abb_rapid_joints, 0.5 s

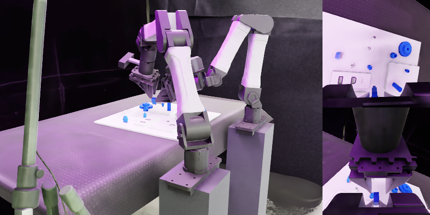R joints 38 85 21 48 29 -10, 338 -101 89, 96 14 -24, 21 -93 30, 10. L joints -40 125 114 -54 -3 -54, 362 -94 112, 34 -23 -91, 18 -93 30, 31. Camera -328 951 382, 51 -82 -25, -85 -53 0
T_ROB_R: MoveAbsJ [38.1,84.8,21.4,47.8,28.9,-10.4], vmax, fine, tool0;
T_ROB_R: g_MoveTo 9.5;
T_ROB_L: MoveAbsJ [-40.4,125.1,113.6,-54.5,-2.7,-53.5], vmax, fine, tool0;
T_ROB_L: g_MoveTo 31.1;

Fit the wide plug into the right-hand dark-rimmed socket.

T_ROB_R: g_MoveTo 0.0;
T_ROB_L: MoveAbsJ [-41.2,124.7,108.9,-50.7,-3.9,-54.2], vmax, fine, tool0;
T_ROB_L: g_MoveTo 31.7;
